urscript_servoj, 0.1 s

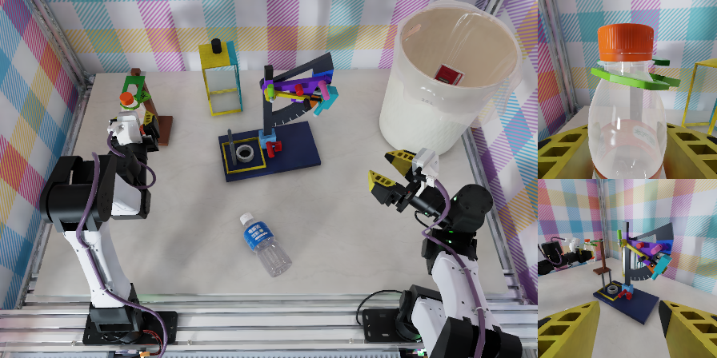R joints -17 50 15 41 -64 6, 268 -231 244, 69 73 4, 73 -69 0, 54. L joints 1 115 36 85 -5 0, 479 328 155, 99 10 9, 10 -99 1, 50. Camera -166 -6 948, 50 1 -87, -1 -100 -1
servoj([-0.2962, 0.8696, 0.2537, 0.7121, -1.1155, 0.0971]) # right
rq_move(108) # right
servoj([0.0149, 1.9990, 0.6310, 1.4768, -0.0819, -0.0007]) # left
rq_move(117) # left

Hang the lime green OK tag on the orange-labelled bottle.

servoj([-0.2934, 0.8585, 0.2536, 0.7099, -1.1089, 0.0948]) # right
rq_move(107) # right
servoj([0.0109, 1.9687, 0.6362, 1.4145, -0.0930, 0.0007]) # left
rq_move(136) # left
